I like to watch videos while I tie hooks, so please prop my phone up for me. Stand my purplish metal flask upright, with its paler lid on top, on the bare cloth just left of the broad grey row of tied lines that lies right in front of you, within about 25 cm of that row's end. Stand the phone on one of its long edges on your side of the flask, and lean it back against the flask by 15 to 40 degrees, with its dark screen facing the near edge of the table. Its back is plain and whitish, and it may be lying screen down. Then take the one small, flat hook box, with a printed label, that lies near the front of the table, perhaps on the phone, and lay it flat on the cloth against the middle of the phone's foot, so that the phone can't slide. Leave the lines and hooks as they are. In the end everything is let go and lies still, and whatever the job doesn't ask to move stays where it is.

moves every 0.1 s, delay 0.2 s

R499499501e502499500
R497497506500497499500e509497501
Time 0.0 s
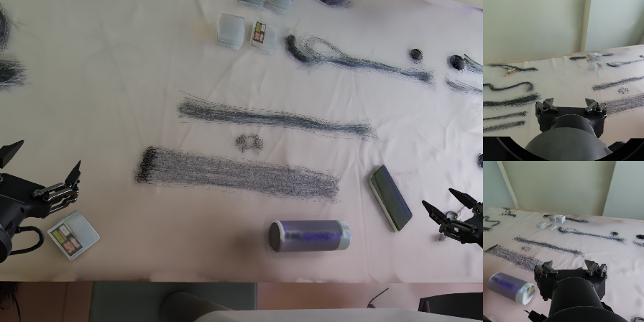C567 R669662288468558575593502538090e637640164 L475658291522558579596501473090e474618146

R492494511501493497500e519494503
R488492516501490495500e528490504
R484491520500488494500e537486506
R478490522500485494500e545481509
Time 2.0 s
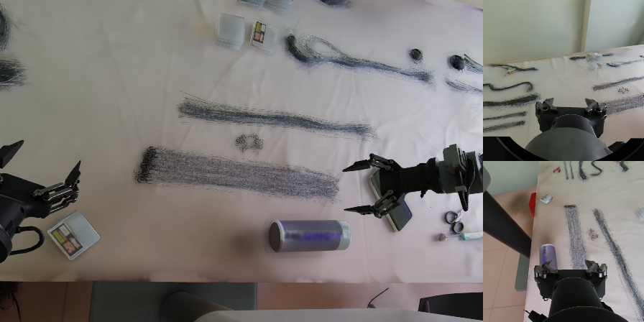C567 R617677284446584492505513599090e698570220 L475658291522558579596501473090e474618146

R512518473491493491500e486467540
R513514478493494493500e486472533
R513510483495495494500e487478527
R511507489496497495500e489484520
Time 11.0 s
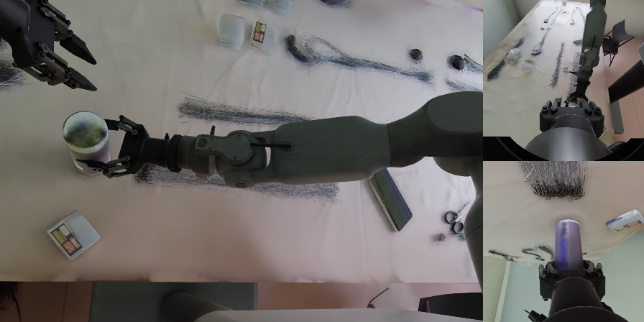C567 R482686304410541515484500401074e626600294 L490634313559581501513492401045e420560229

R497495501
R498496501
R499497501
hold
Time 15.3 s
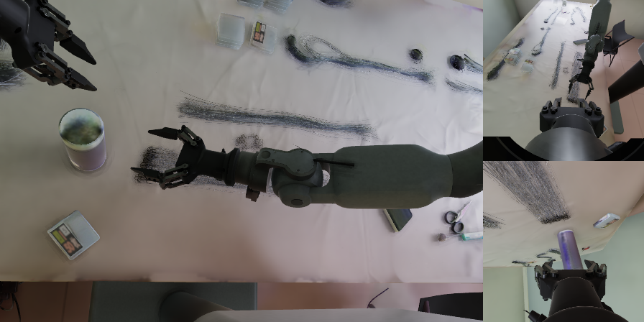C567 R513680301411539523466474410089e659601280 L490634313559580501513492401045e420560229

R552502495478517503500
R552501495478517503500
R552500496478518503500
R550501496479517503500e532482467
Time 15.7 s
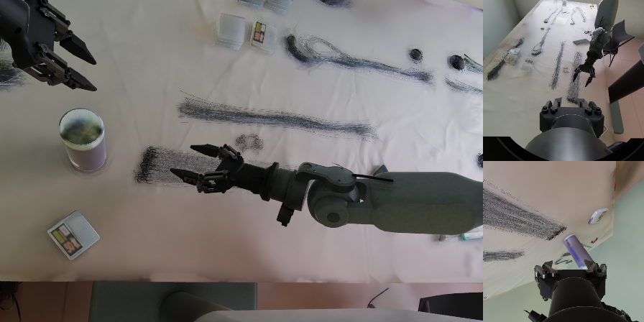C567 R534681299416544532447446434089e674597268 L490634313559580501513492401045e420560229

R548501496480516503500e528480468
R549500498480517503500
R551499498479517503500
R552500498479517503500
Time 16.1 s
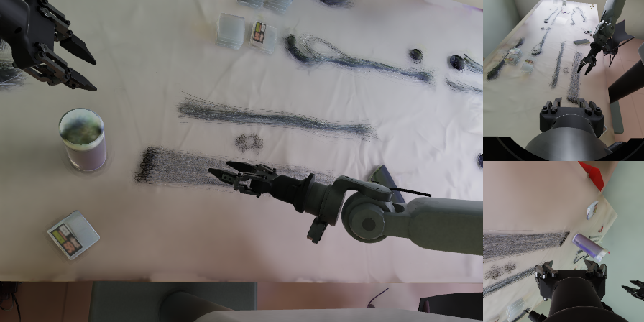C567 R553682297422550537439427469089e686590253 L490634313559580501513492401045e420560229

R552499500480518503500
R552498499480519503500
R552498499479518503500
R551499500481518503500
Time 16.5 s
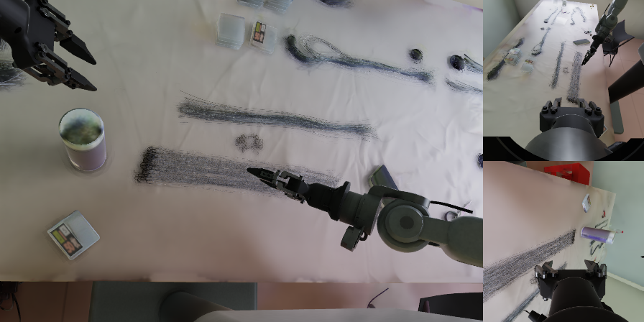C567 R573683294428559538440421510089e695582237 L490634313559580501513492401045e420560229

R549499503483518503500
R549502500484519505500
R552504502487522507500
R555509499487524507500
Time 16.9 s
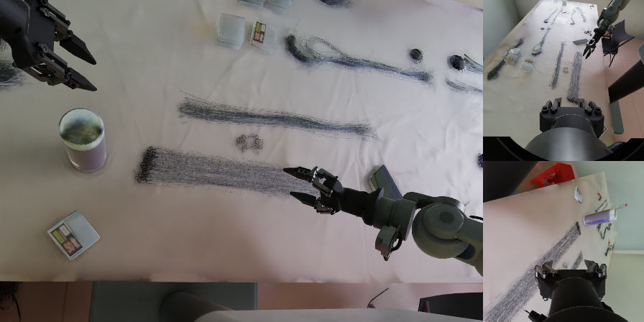C567 R592683293433564538453424546089e698575220 L490634313559580501513492401045e420560229

R555512495486524507500
R554511495486524508500
R554511495487524508500
R552511495488522507500
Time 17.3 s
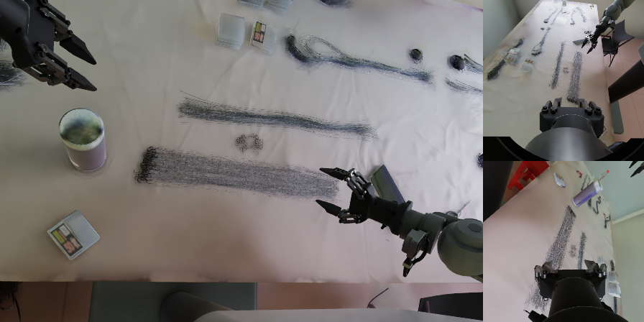C567 R612685292440564547484432571089e699570207 L490634313559580501513492401045e420560229

R549511494488521507500e497496472
R550511495487522507500e496498473
R552508499488524507500
R553508499488523507500
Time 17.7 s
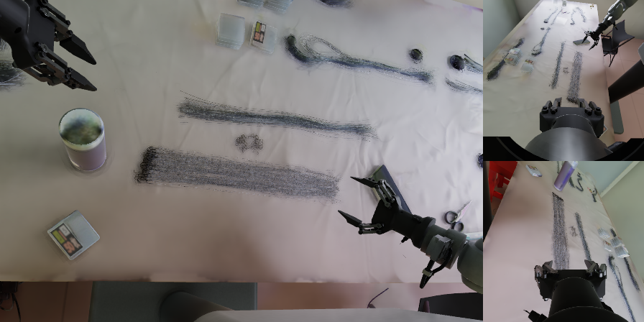C567 R632690289448567553517447583089e697567197 L490634313559580501513492401045e420560229

R552509496487523508500
R553508498487523508500
R553508498488523508500
R551508498489522507500
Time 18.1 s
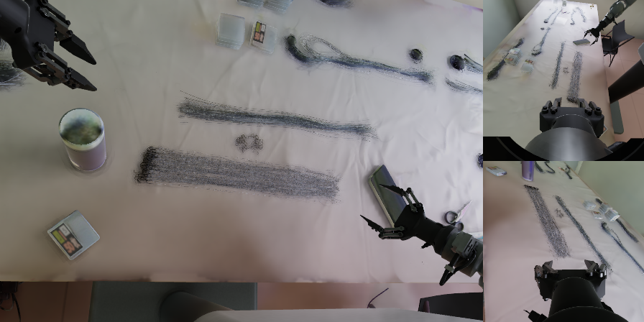C567 R653694288458572555551469580089e696566191 L490634313559580501513492401045e420560229

R548508497488521506500
R548507498488521507500
R548506500489521507500e499506494
R538505500492516504500e499506495
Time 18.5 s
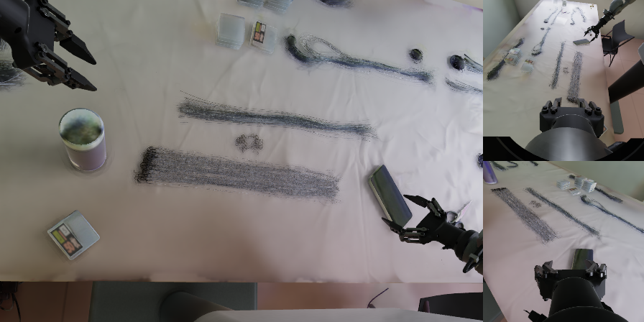C567 R672697286467578553577490563089e695566188 L490634313559580501513492401045e420560229

R525502502496511503500
R511502500498505502500
R504501500
hold
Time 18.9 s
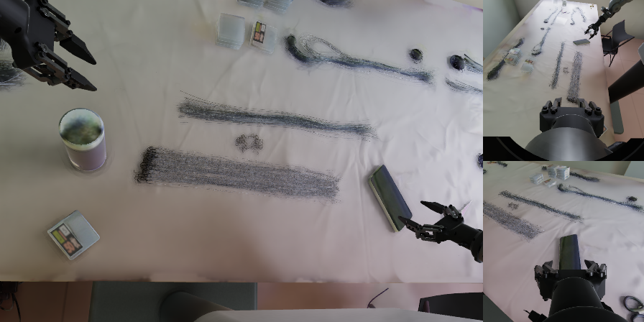C567 R684699285472581552587499549089e695567187 L490634313559580501513492401045e420560229

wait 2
R496515509499499500500
R493529516499498500500
R489529517
R490524513
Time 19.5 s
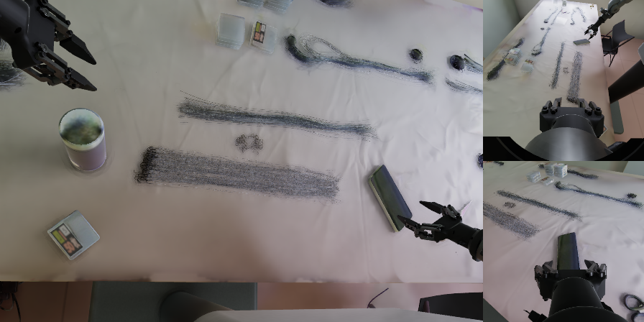C567 R683704288472581552587499549089e696568193 L490634313559580501513492401045e420560229

R492516508
R495510505
R498505502
R499502500
